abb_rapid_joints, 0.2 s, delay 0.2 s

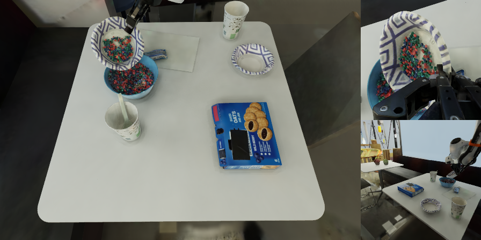R joints 24 31 -51 -130 -29 161 -61, 493 -333 164, -1 -57 -82, -92 33 -22, 7. Camera 1027 -247 580, -45 5 -89, 13 99 0
MoveAbsJ [23.7,30.6,-51.4,-129.7,-28.6,161.1,-61.2], vmax, fine, tool0;
g_MoveTo 7.0;

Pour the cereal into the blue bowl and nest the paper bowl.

MoveAbsJ [24.2,30.2,-51.4,-129.9,-28.6,159.2,-62.0], vmax, fine, tool0;
g_MoveTo 7.4;
